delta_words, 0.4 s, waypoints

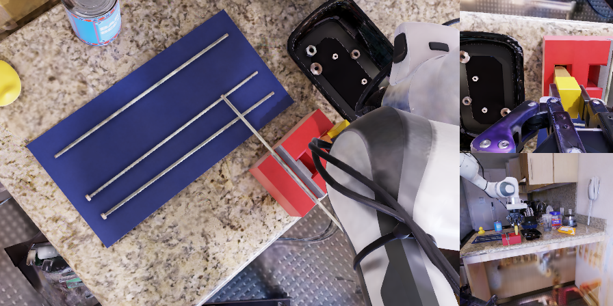R 280 592 93, 0 100 -1, -73 -1 -68, 23. Camera 708, 19 98 11, 98 -19 0

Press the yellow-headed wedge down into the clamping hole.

R left 15 up 29 near 17 tipaway 0 close 23
